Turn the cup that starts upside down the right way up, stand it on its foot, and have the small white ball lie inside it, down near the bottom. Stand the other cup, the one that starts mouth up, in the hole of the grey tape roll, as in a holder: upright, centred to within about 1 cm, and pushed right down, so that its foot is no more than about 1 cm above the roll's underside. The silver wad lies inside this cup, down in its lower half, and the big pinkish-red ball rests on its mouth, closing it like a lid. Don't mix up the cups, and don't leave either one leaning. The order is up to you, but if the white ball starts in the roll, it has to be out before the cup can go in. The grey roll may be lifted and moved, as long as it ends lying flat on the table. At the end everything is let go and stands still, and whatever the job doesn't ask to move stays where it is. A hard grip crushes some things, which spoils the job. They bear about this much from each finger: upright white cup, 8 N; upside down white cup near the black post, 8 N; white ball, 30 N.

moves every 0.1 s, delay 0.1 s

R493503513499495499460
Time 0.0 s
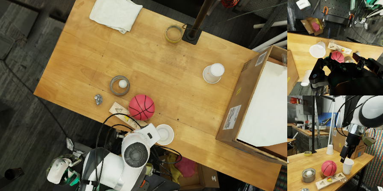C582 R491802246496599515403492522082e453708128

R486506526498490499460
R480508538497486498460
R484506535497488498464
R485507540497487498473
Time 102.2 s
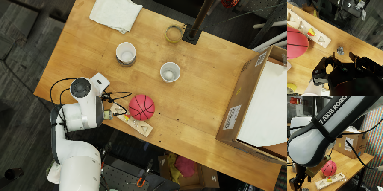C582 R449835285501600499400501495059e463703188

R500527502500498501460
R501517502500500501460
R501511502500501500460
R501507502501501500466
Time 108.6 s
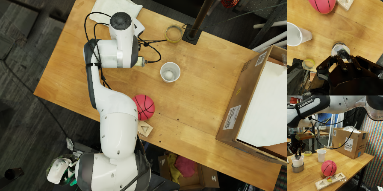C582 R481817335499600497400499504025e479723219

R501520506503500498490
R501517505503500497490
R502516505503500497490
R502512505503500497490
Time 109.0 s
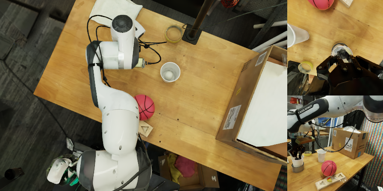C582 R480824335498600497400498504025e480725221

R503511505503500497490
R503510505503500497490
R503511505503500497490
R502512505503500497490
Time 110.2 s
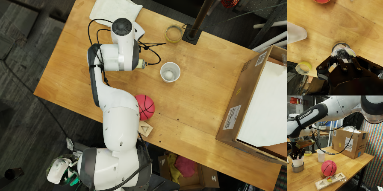C582 R481829336500600499400500504025e480726222

R499502499
R499502498
R499502498
R499502498
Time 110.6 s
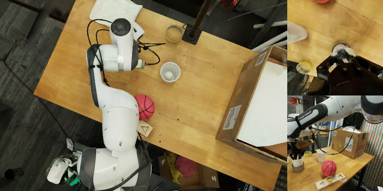C582 R481829337501600500400501504025e480726222

R499502499
hold
hold
hold
R500501500500500500516
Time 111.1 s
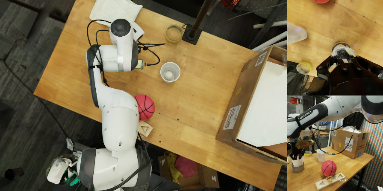C582 R481829336501600500400501504025e480726222

R500501500500500500516
R500501500500500500516
R500501499500500500509
R499503498
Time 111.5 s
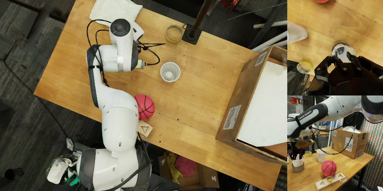C582 R481829337501600500400501504041e480725222

R500503498
R500503498
R500503498
R500503498
R500503498
R500503498
R500489498
R500476499
R500454499
R500432499
R500412498
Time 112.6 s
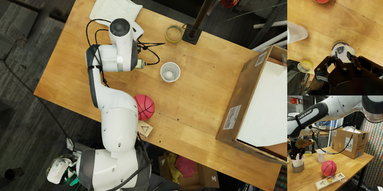C582 R481824337502600501400502504041e479724220

R499426498
R498424498
R497448498498520503500
R497465499498541503500
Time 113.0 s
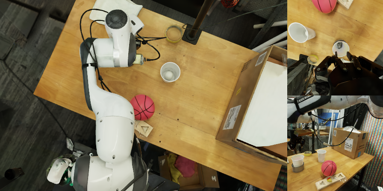C582 R482805337503600501400503509041e477720217

R498478499499558503500
R498486499499565503500
R498486498499569503540
R498484499499570502540
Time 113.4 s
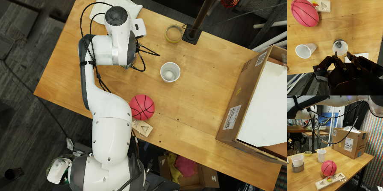C582 R482804337502600500419502559042e475720217

R497483499500571502539
R496482499500571502530
R496483498500572502521
R496483498499572502513
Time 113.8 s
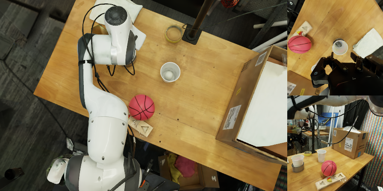C582 R482804338502600500479501598073e472720217

R501484484500553506500
R506484470502534509500
R511484458503519511500
R514484450505513512500
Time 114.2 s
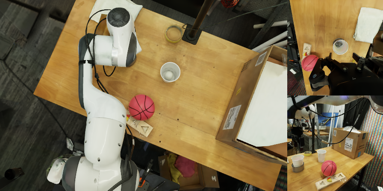C582 R485804334498600501533500594082e471717213

R514484445506510512500
R512486444507509512500
R510487444508507512500
R509488445508506512500
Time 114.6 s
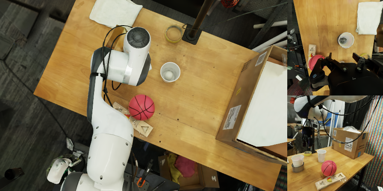C582 R491803322489599506544500590082e472710203

R508488446508505511500
R509487447508505511500
R509487449509505511500
R509486451509505511500
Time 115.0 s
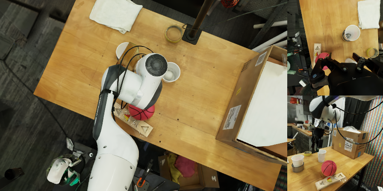C582 R496803307480597512552500586082e471703189

R509487452509506511500
R509487453510506510500
R509487454510505510500
R509491455510505509500
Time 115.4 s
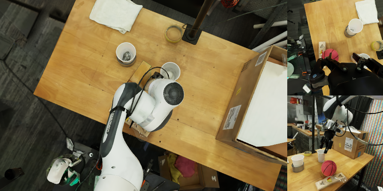C582 R501803291470593521560501580082e469700176

R510494456510505509500
R510496459510505509500
R509503463509504508500
R509510467508503507500
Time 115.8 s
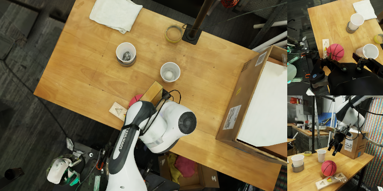C582 R505806279464589528565502576082e468699168

R508514471508503506500
R506520478507502504500
R505521485507501503500
R504519491506500502500
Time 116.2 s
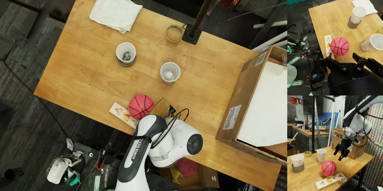C582 R508815267460585534569504572082e468699164

R503511498505499501500
R504509504505499501500
R504507508504498500500
R504506510504498500500
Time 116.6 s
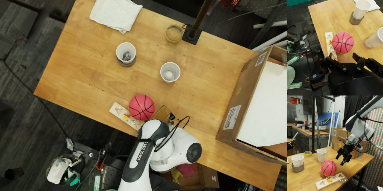C582 R508821264459584536570504571082e469699165

R504505511504498500500
R504503512504498500500
R504502512504498500500
R504501512504498500500
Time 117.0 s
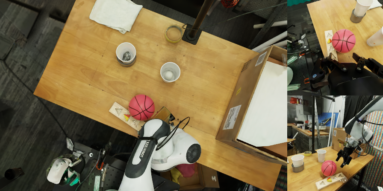C582 R508826263459584536570504571082e471699168

R503501512504498499500
R503499512504498499500
R503496513504498499500
R502494514504497500500
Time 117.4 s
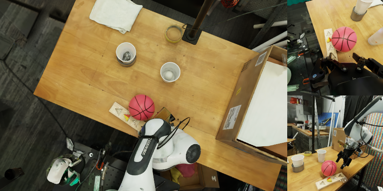C582 R509828263460584536570504571082e471699170

R502492514504497500500
R502491514504498500500
R502490514504498500500
R502490514504498500500
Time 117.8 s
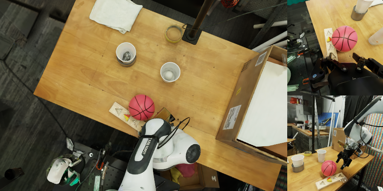C582 R509829263459584536570503571082e472699170

R502490513503498500500
R501492511
R499495507
R498499503
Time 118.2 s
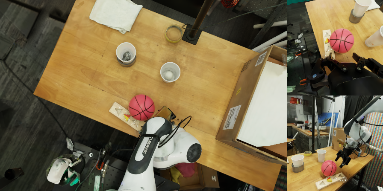C582 R510827266460583538570500572082e472699171

R497501500
R498501499
hold
hold
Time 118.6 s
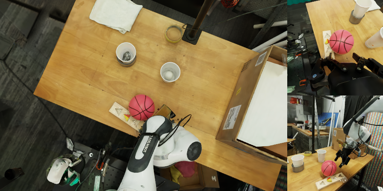C582 R509827267459583538569501573082e472700171

hold
hold
hold
hold
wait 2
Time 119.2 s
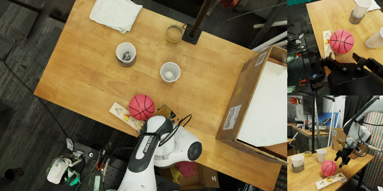C582 R509827267459583538569502572082e472700171

hold
hold
R499514502
R498529504501500499500
R498530504
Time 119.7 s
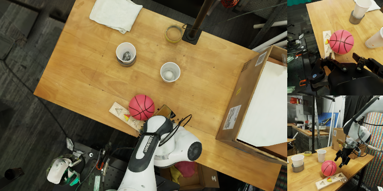C582 R508827267458582539569501573082e473700173

R494533508
R490531514499500497500
R485524521499501497500
R482518524499501496500
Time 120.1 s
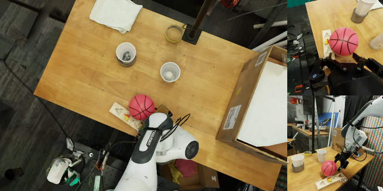C582 R506834269457581539569502573082e474701178

R477514528499499496500
R474511532499498496500
R471509535499495497500
R470509537498493497500
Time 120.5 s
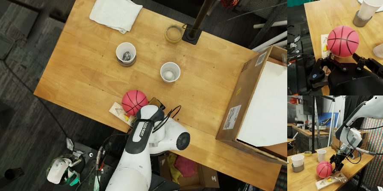C582 R496836278456581538566501576082e474702184

R479509529498495497500
R478509529498492497500
R477509529498489497500
R483508523498490497500
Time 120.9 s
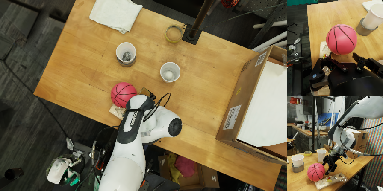C582 R489837286453581534559500580082e473703188

R477507524498486497500
R473507525498483498500
R478506520498486498500
R474507522498483498500
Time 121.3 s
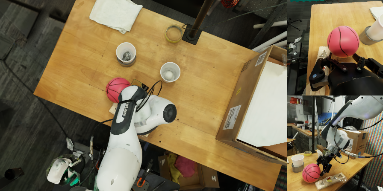C582 R480837294449582527546499589082e473706195

R470508521498480498500
R475508517498483498500
R469510517498482498500
R466512516498481498500
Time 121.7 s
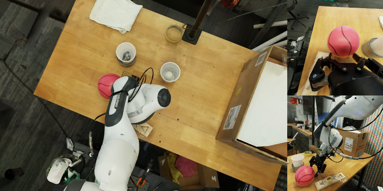C582 R471837299446582518531500595082e473708200

R473510513499484498500
R468510512499484498500
R464511510499483498500
R472509508499486498500
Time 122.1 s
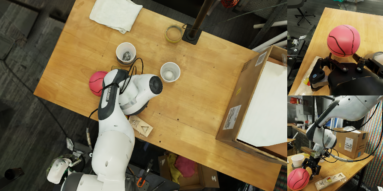C582 R462838302444582510517500599082e472710204

R468508508499486498500
R464507507499486498500
R471506505499488498500
R466506503499489497500
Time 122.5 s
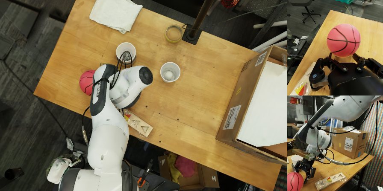C582 R452838304443582503504500600082e470712208

R463507502499489497500
R471506501499491497500
R466506500499492497500
R463506499499492497500
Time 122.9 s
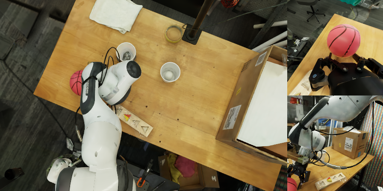C582 R441838305443582497494499600082e468713210

R471506499499494497500
R470506498499495497500
R469506498499496497500
R470506498499496497500
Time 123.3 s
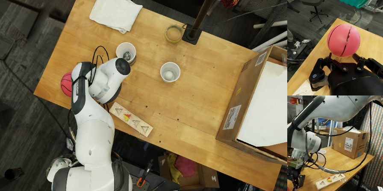C582 R431838304442582493487499599082e465714211

R470507498499497496500
R479507499499499496500
R483508500499499496500
R486508501500500496500
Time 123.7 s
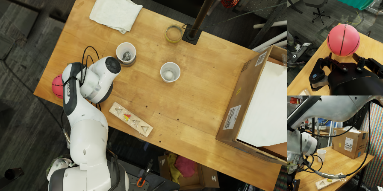C582 R421838302442581490482500598082e463714211

R490508503500500495500
R490508503500501495500
R490508503501501495500
R490508503501501495500
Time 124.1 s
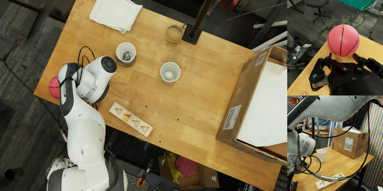C582 R418838302442581489481500598082e462714211

R490508503501501495500
R491508502501501496500
R491508502501501496500
R493508502500501496500
